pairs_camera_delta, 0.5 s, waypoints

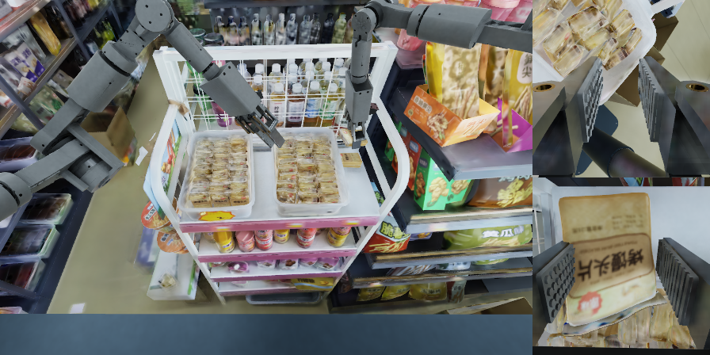R 261 -117 757, 21 59 78, 3 79 -61, 50. L 18 -89 603, 62 58 54, 59 11 -80, 24. Base. Head 0 52. Camera 666, 0 -62 -79

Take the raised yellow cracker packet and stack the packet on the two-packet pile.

R: position x=+21 y=+42 z=+75 rotation rx=-0.5 ry=+2.6 rz=-1.9 grip=-1 | L: position x=+20 y=+27 z=+17 rotation rx=+15.6 ry=+14.4 rz=+25.0 grip=+2 | base forward=+0 left=+0 turn_left=+0.0 | head pan=+0.0 tilt=-0.1
